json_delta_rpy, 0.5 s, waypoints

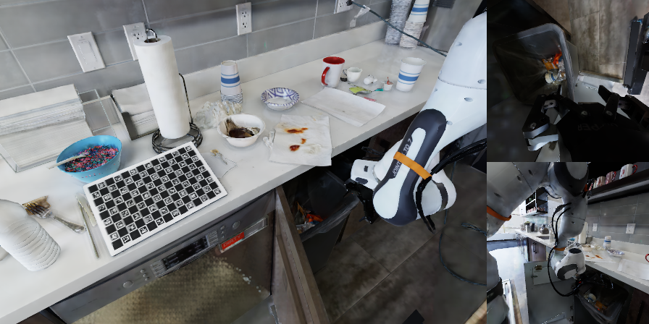R 466 -63 -186, 30 1 -95, -94 16 -30, 88. Camera 164 518 518, 66 -38 -65, -53 -85 -5

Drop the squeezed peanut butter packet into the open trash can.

{"arm": {"position": {"x": 0.3, "y": -1.1, "z": 7.2}, "rotation": {"roll": 0.3, "pitch": 0.7, "yaw": -0.6}}}
